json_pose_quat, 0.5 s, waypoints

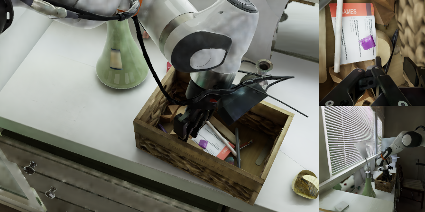R 501 -271 61, -31 3 -95, -95 7 32, 40. Camera 78 -532 879, 45 36 -82, 63 -77 0
{"arm": {"position": [0.501, -0.271, 0.061], "rotation": [0.107, 0.671, -0.724, -0.118], "gripper": 0.040}}

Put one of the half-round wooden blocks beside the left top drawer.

{"arm": {"position": [0.501, -0.273, 0.034], "rotation": [0.103, 0.672, -0.725, -0.108], "gripper": 0.039}}
